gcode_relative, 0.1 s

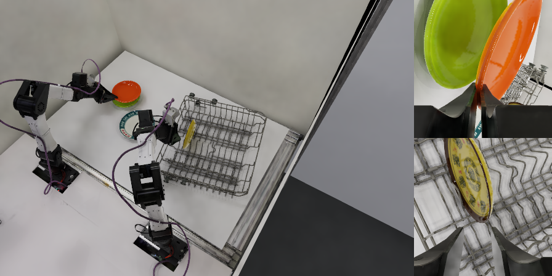R 372 -119 153, 77 -27 -58, -16 -96 22, 31. L 441 336 68, 76 -27 -58, 53 -24 81, 6. Camera -151 -598 1257, 45 28 -85, 53 -85 0

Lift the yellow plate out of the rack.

T1 G91 G1 X-0.3 Y-0.3 Z-0.3 A-0.5 B0.1 C0.0 S31.7
T2 G91 G1 X-0.1 Y2.0 Z-0.8 A0.0 B0.0 C0.0 S0.0
